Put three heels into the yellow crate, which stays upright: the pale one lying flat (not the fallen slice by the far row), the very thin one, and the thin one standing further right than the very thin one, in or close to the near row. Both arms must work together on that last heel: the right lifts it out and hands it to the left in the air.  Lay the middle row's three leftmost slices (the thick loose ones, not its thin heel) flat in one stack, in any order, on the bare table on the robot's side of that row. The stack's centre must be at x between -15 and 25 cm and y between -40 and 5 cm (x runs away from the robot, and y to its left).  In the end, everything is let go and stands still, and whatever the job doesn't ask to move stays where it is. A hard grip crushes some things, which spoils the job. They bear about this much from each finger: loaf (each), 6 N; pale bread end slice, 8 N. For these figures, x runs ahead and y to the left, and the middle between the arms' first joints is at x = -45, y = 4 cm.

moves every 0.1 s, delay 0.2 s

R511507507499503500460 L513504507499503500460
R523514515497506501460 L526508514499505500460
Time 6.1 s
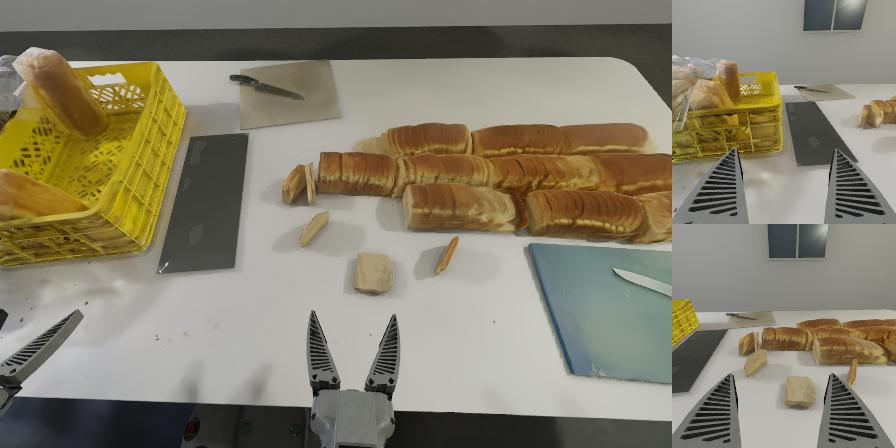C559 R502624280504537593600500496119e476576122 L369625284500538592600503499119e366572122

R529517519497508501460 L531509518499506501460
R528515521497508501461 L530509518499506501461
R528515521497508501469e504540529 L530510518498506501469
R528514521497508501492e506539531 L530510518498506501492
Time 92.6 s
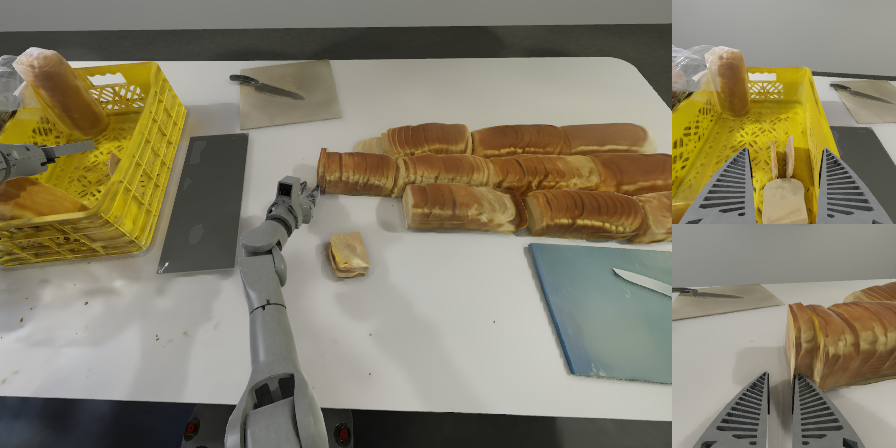C559 R474674389523546586597499475032e469606236 L339621378492559580600501510093e319579232

R512493490499507500500
R513489494499508500500
R512487495499508500500
R506493497500505500500
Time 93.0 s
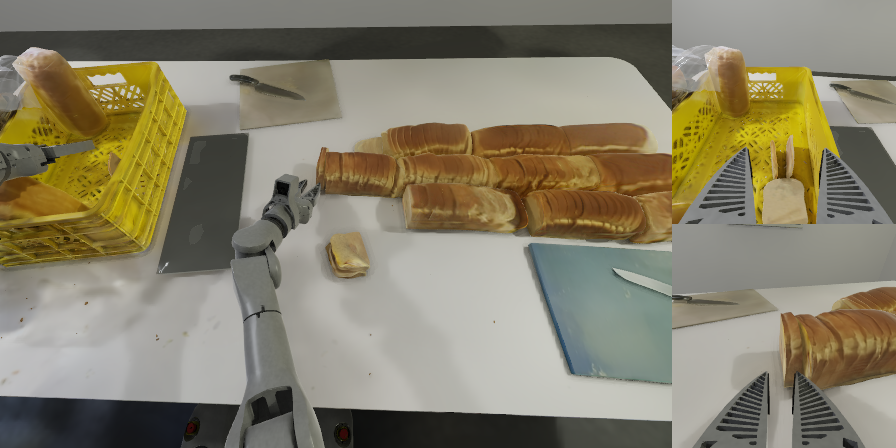C559 R477670386529546584595499468032e468608233 L339621378492559580600501510093e319579232

R501498499
Re504501501
hold
R502499500
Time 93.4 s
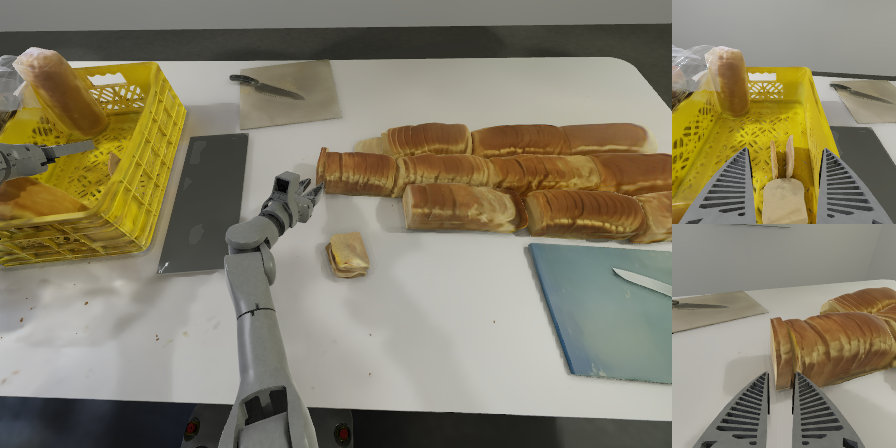C559 R478668385533547582593499464032e467607233 L339621378492559580600501510093e319579232

hold
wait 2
R503500504500497500500
R505501509500494500500
R504503511499496500500
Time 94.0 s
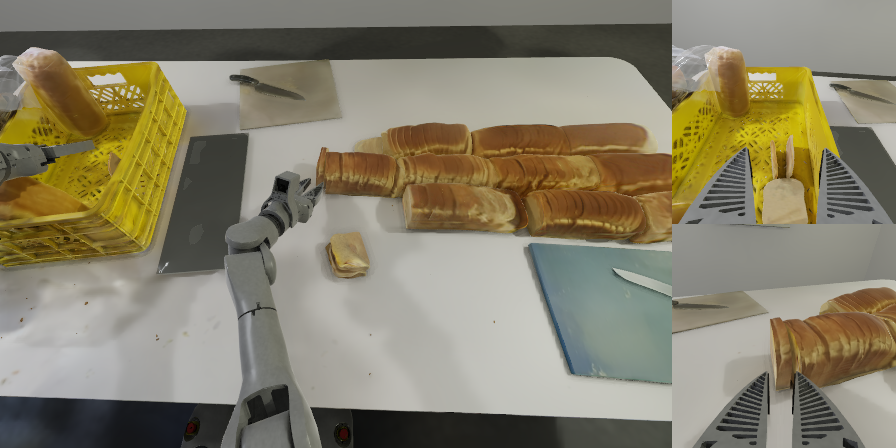C559 R479667386532546583594499465032e468607234 L339621378492559580600501510093e319579232

R502504511
R499503513
R498501514
R498500512
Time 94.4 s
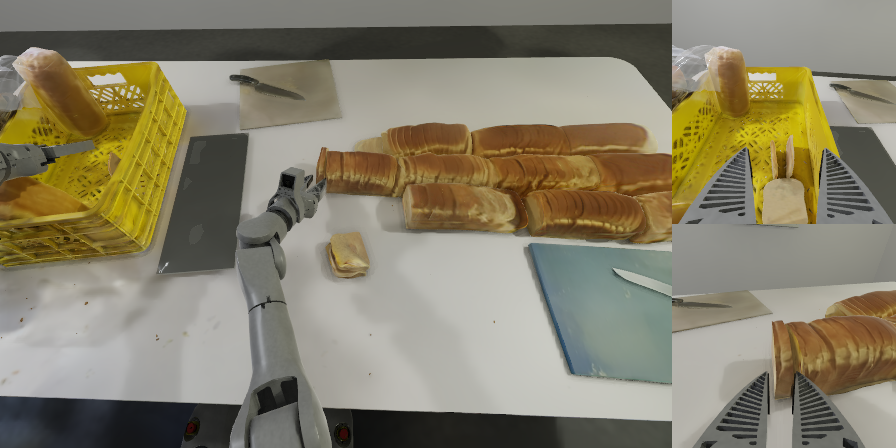C559 R480669390529546584595498468032e470606237 L339621378492559580600501510093e319579232

R498499510
R498499509
R498499508
R498499507
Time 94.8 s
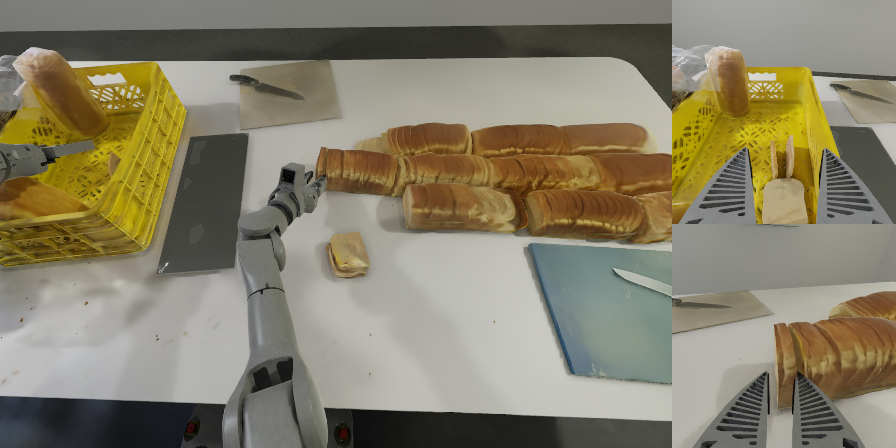C559 R480670393529546584595498468032e468601243 L339621378492559580600501510093e319579232

R498500507
R498500505
R499499503500500501489e504498504
R499499502500500501489e505501502
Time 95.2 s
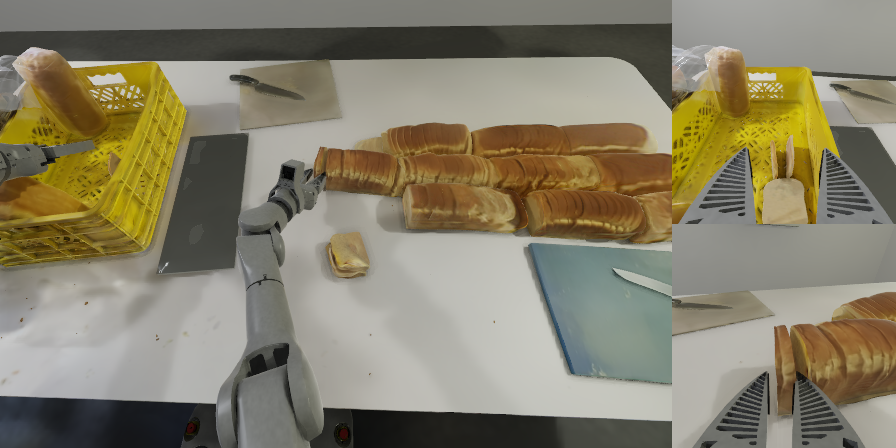C559 R479670396529546584595498468032e468598246 L339621378492559580600501510093e319579232

R504499502500501500495
R503500501
R500500501500500500495
R499500501500500500495
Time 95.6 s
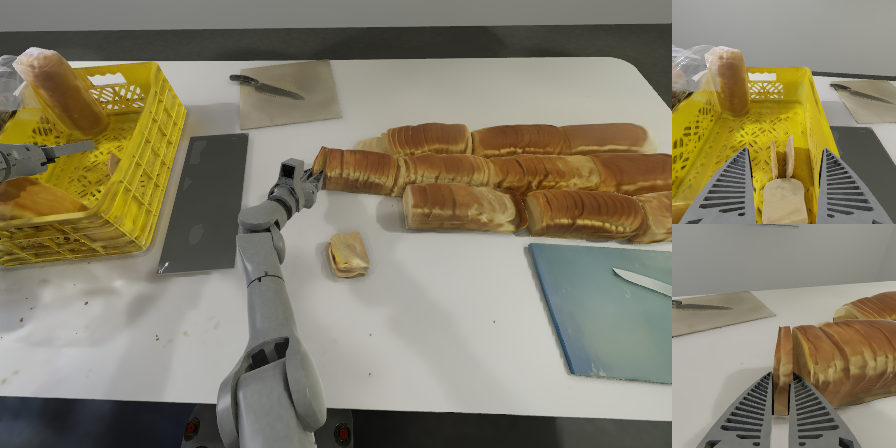C559 R479670396529547583595499468020e468598247 L339621378492559580600501510093e319579232

hold
hold
hold
hold
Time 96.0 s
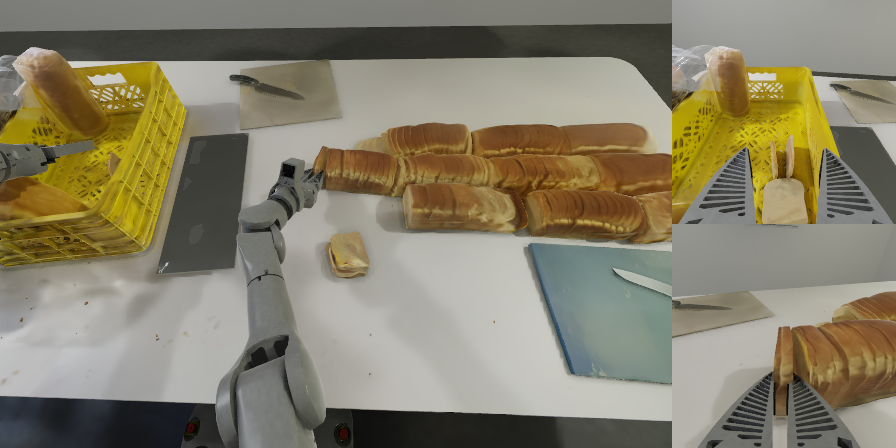C559 R479669396529547583595498468016e468597247 L339621378492559580600501510093e319579232

hold
R500500500500500500505
R500500500500500500505
hold
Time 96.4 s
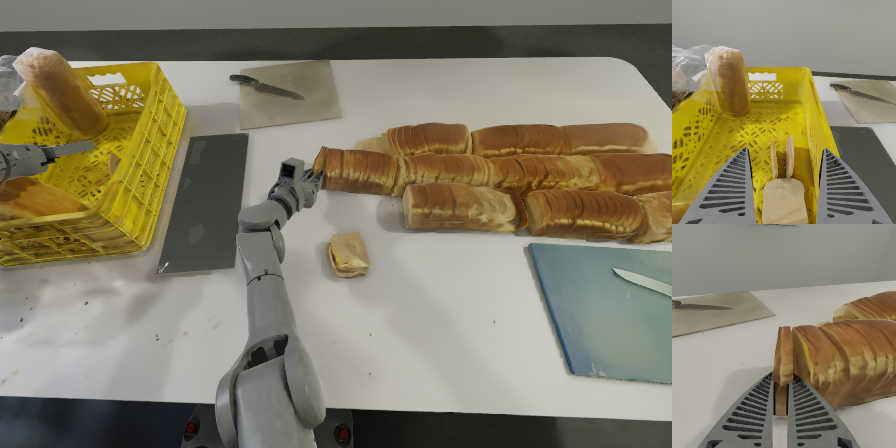C559 R479670396529547583595499468017e468597247 L339621378492559580600501510093e319579232

hold
R500500500500500500495
R500500500500500500495
hold
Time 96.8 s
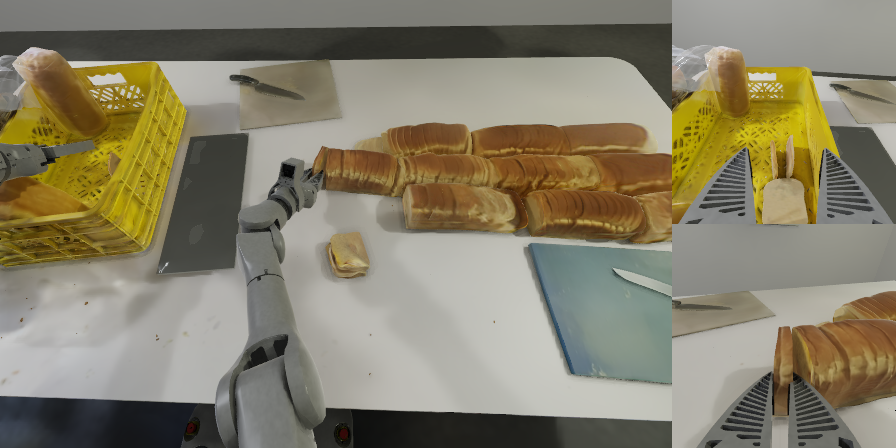C559 R479670396529547583595499468018e468597247 L339621378492559580600501510093e319579232

hold
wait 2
R500500500500500500505
R500500500500500500505
hold
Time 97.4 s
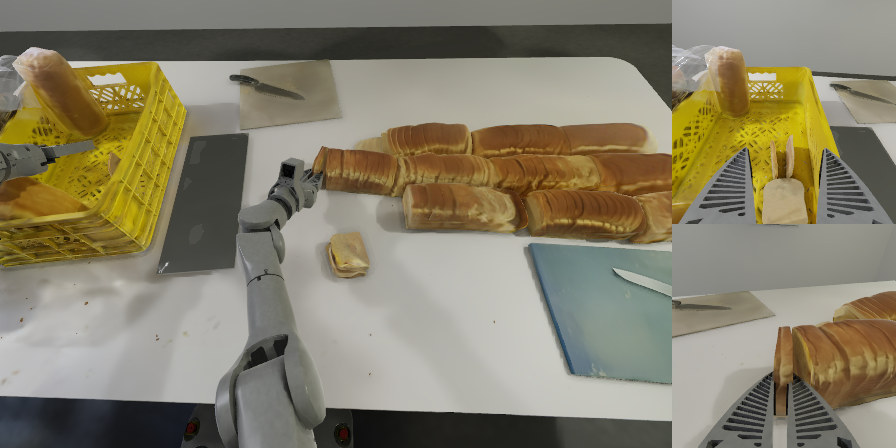C559 R479670396529547583595499468016e468597247 L339621378492559580600501510093e319579232

hold
R500500500500500500496
hold
hold
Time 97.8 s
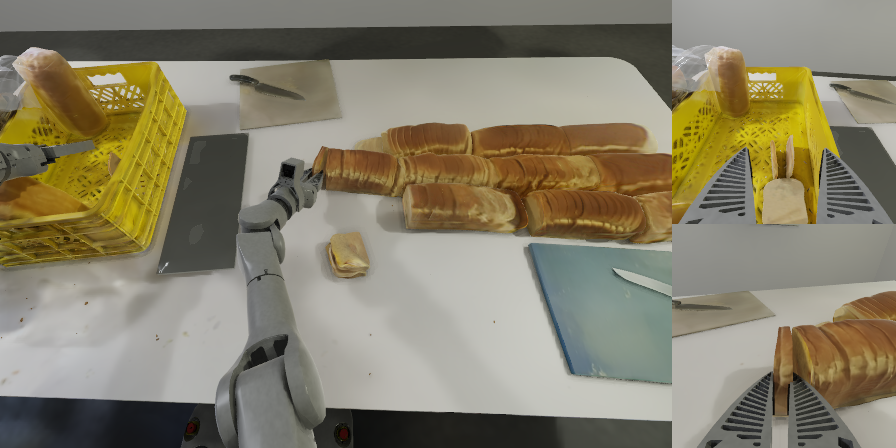C559 R479670396529547583595499468018e468597247 L339621378492559580600501510093e319579232

hold
hold
hold
R496491489
R491483477
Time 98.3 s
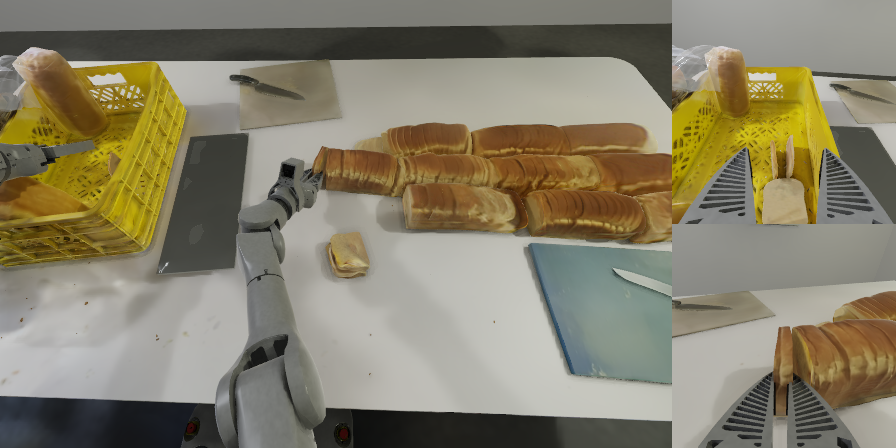C559 R479670396529547583595499468016e469599245 L339621378492559580600501510093e319579232

R491488471499498497500
R493493473498497494500
R495492479499497491500
R496492483499496490500
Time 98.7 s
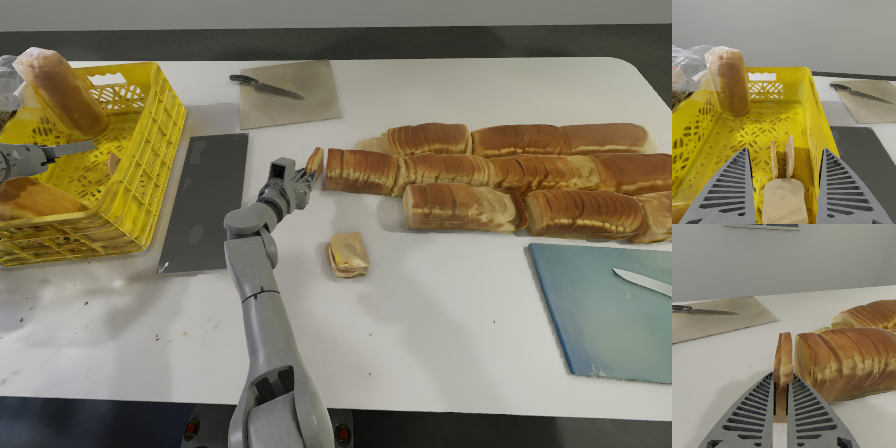C559 R474662389529546584595496470016e471607236 L339621378492559580600501510093e319579232

R496492484498494486500
R497490484498493481500
R496489484498493480500
R496489484499493480500e503507487
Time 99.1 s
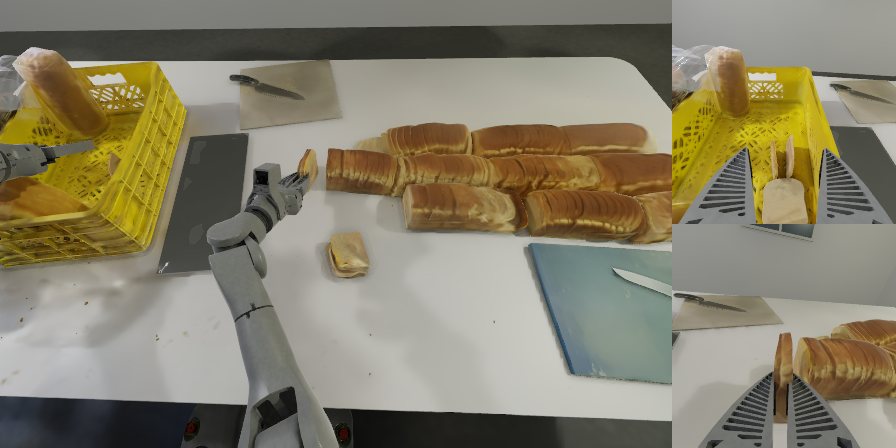C559 R470657383530542586595478478016e473611230 L339621378492559580600501510093e319579232

R496488485499493480500e502507487
R492492483497492481500
R494490485498492482500
R497490486499493482500
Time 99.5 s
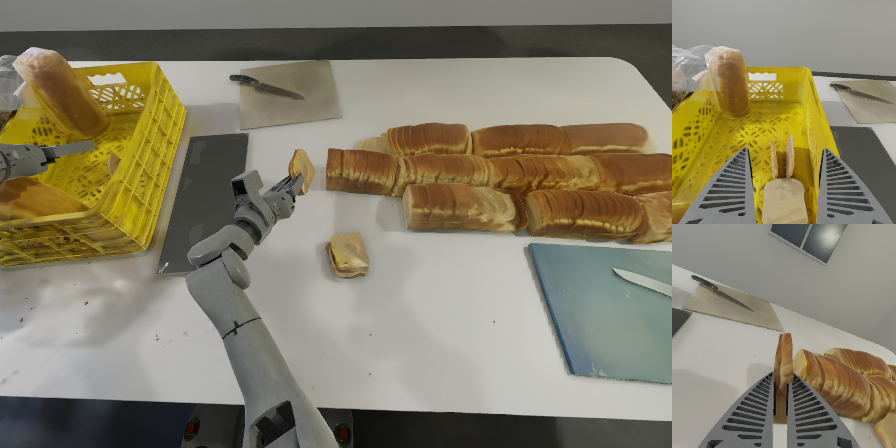C559 R466652377531536588587453489016e475613227 L339621378492559580600501510093e319579232

R501495491499496489500e503503494
R504499497499499496500e498501496
R503502498
R502501499
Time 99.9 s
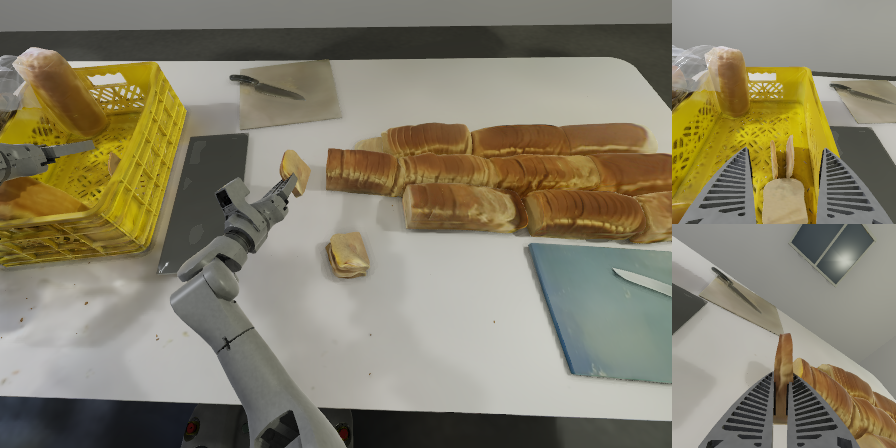C559 R465649374530532590580440495016e477615224 L339621378492559580600501510093e319579232

R503500499
R504500499
R502500499
hold
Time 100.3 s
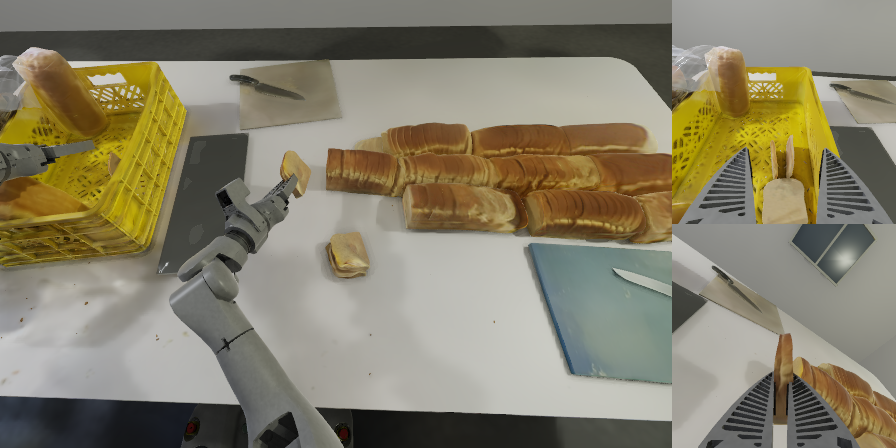C559 R465649374530532590579439495016e478615224 L339621378492559580600501510093e319579232

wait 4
R510502489500496493500
R519503478500492487500
R526508471500490484500
R527507470500490484500
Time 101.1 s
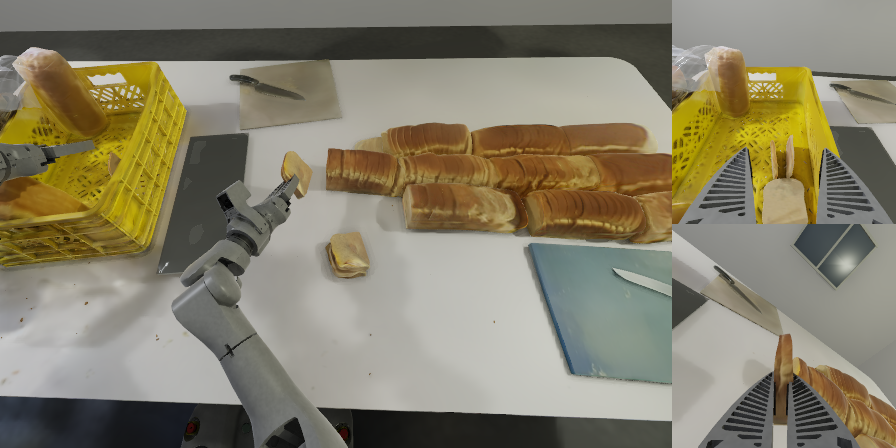C559 R468649370528530591574433499016e484617220 L339621378492559580600501510093e319579232

R527508470500490484500
R527507470500490483500
R527507470500490483500
R527507470500490484500
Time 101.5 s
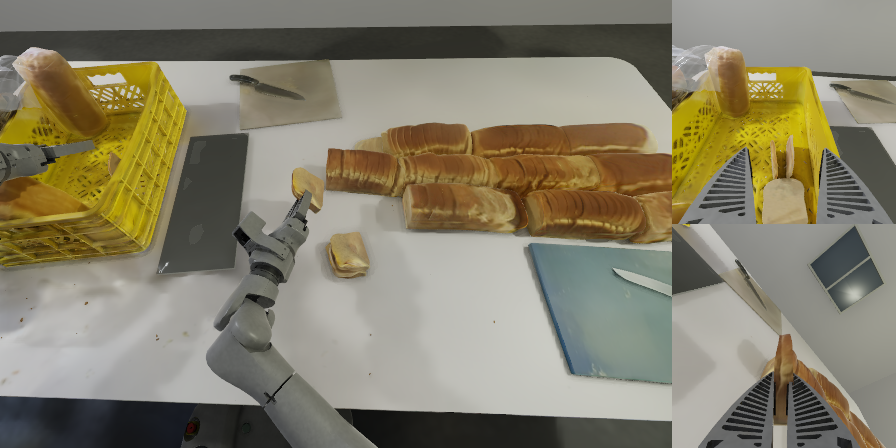C559 R476651358520524595557418509016e505619210 L339621378492559580600501510093e319579232

R527507470500490484500
R525507471500489484500
R524506471500489484500
R525506470500489484500e542474478
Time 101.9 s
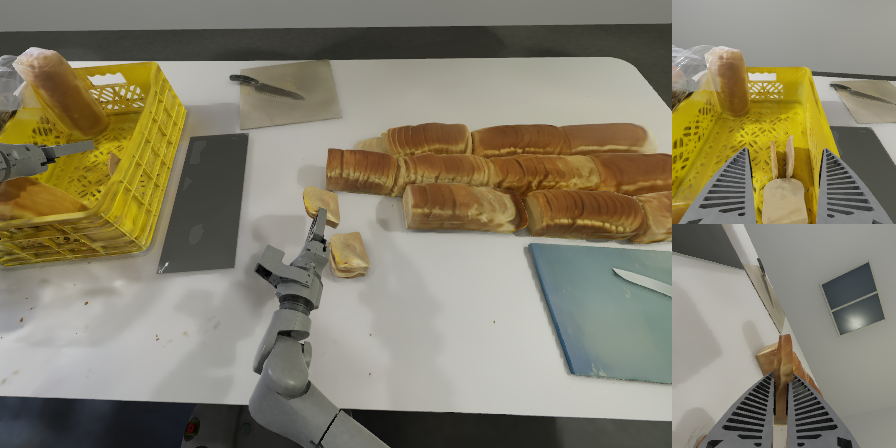C559 R486653346512521597536408516016e525613201 L339621378492559580600501510093e319579232

R525506470500489484500e539472478
R524509469499490484500
R522510470500490484500
R521511472500490485500
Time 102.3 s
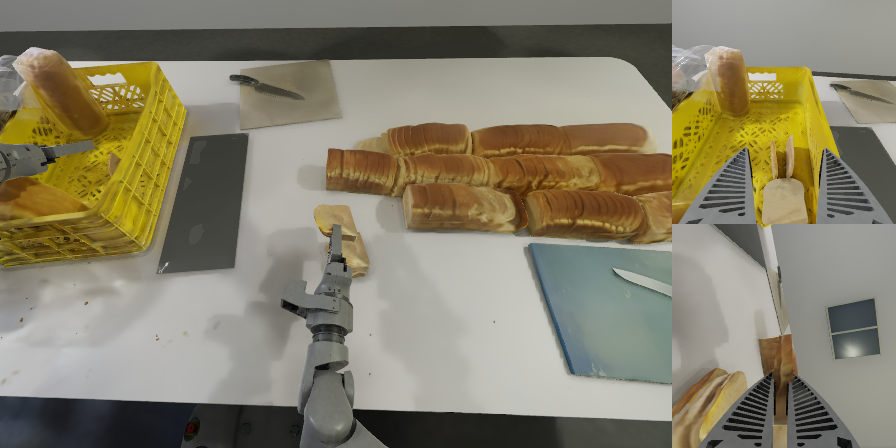C559 R495654334502519598512402519016e540603193 L339621378492559580600501510093e319579232

R517513478500492489500
R513516484499495492500
R507520491499497496500
R503523496
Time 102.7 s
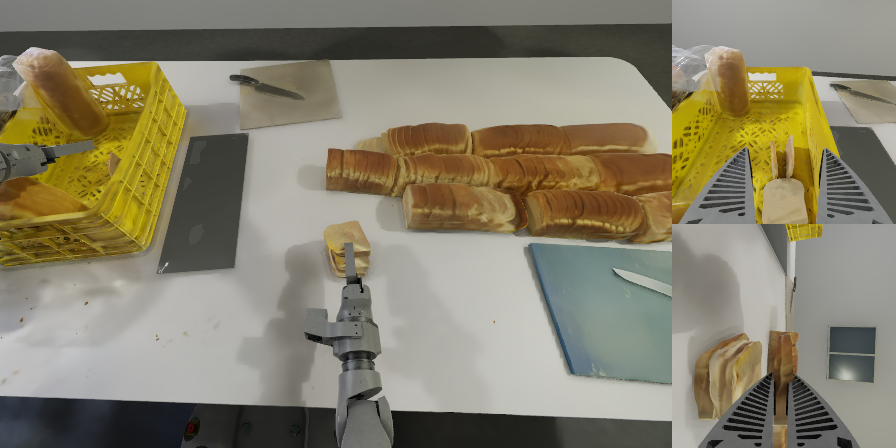C559 R502659326495520598494402520016e548595189 L339621378492559580600501510093e319579232

R500515498500499500523
R498505499500500500523
R498501499500500500513
R499501499
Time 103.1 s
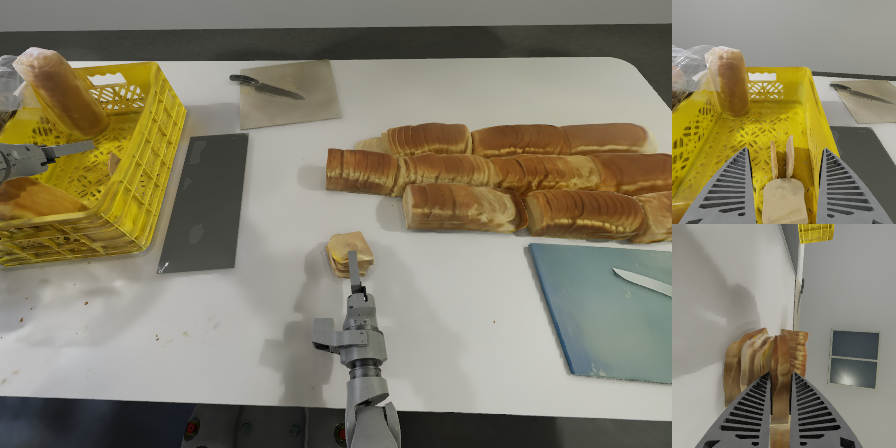C559 R503665325494520598492402520035e548595188 L339621378492559580600501510093e319579232

R500500485
R502498471
R504491464499501504500
R505483466499502507500
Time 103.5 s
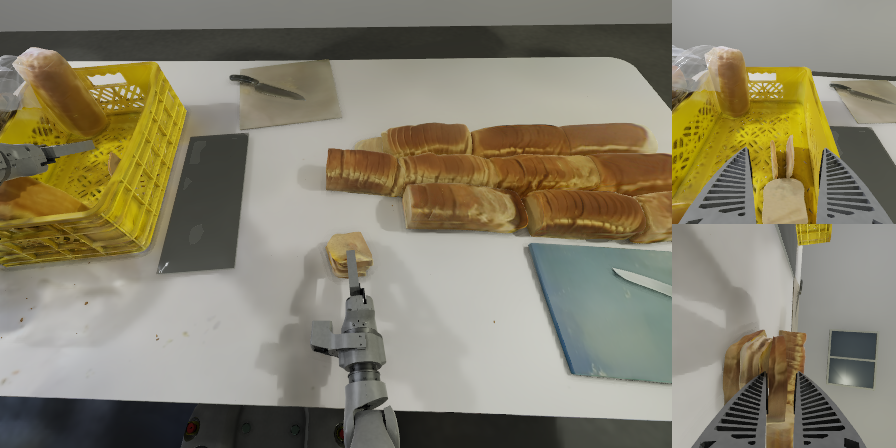C559 R502663320493519598492402519036e549593186 L339621378492559580600501510093e319579232

R504471469498502510500
R504465471497502512500e519461486
R501470478498501510500e514468489
R498491474496500508500
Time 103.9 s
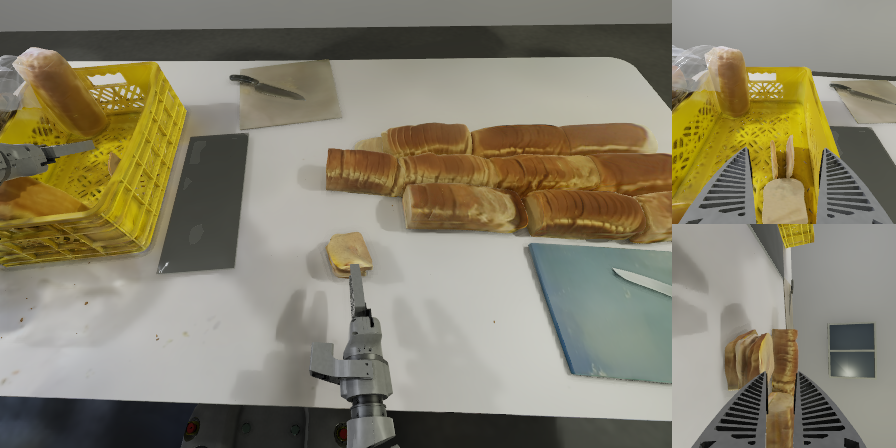C559 R504648311495517598506402517036e555583182 L339621378492559580600501510093e319579232

R499498486497501504500
R499500495
R501502499
R502502499
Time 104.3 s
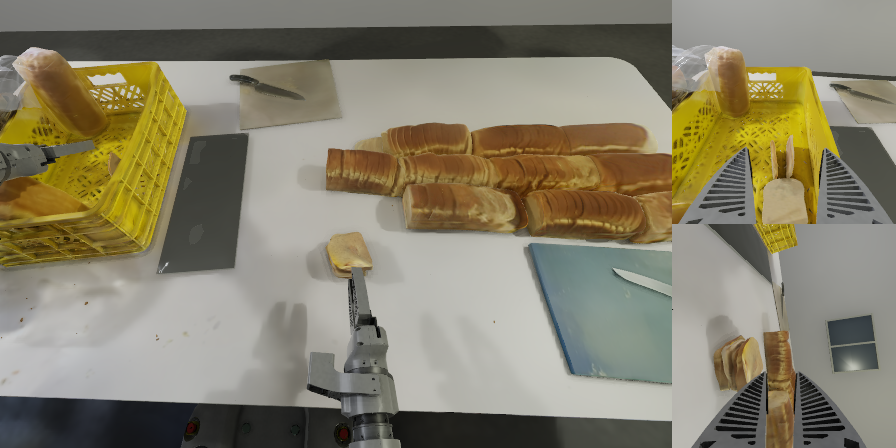C559 R503645305494519598513403520036e558575180 L339621378492559580600501510093e319579232

R502502499
R501502499
hold
hold
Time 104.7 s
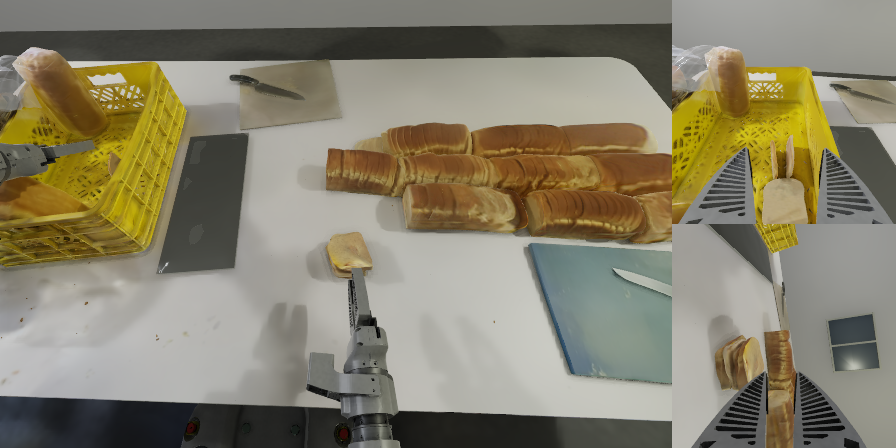C559 R503646305494520598513403521036e558575180 L339621378492559580600501510093e319579232

hold
hold
hold
hold
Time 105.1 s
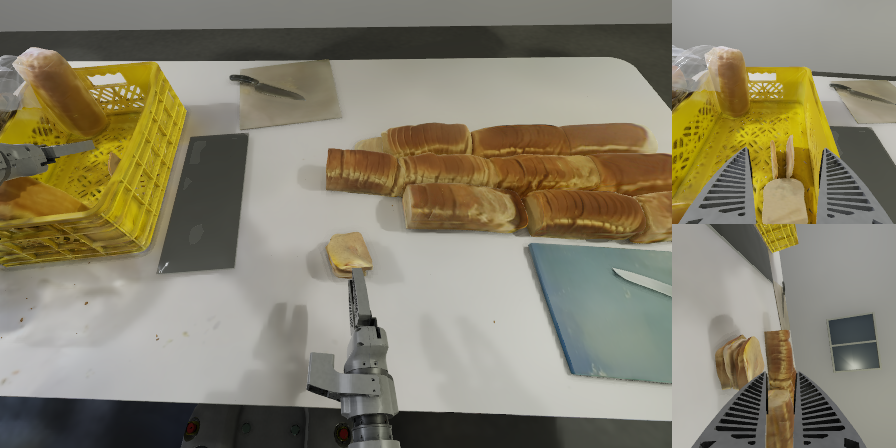C559 R503646305494520598513403521036e558575180 L339621378492559580600501510093e319579232

hold
hold
hold
hold
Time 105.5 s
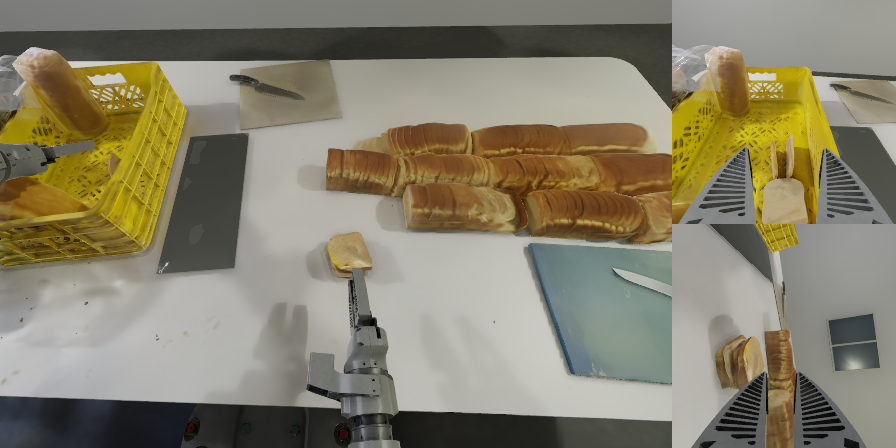C559 R503646305494520598513403521036e558575180 L339621378492559580600501510093e319579232

hold
hold
hold
hold
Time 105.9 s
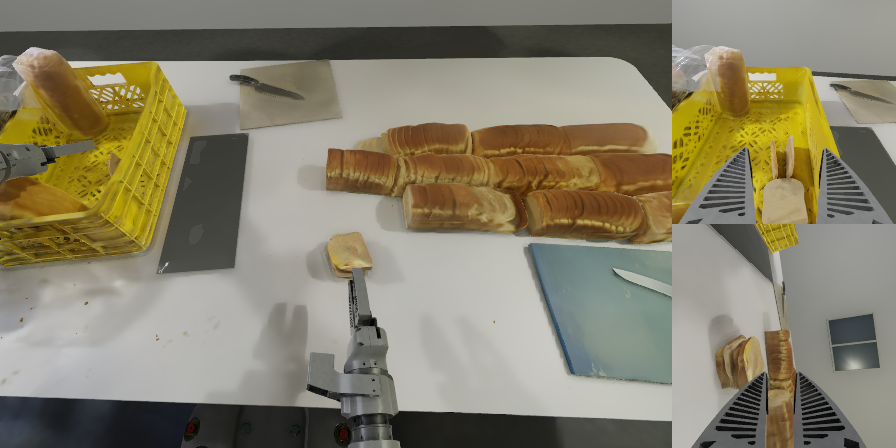C559 R503646305494520598513403521036e558575180 L339621378492559580600501510093e319579232

done
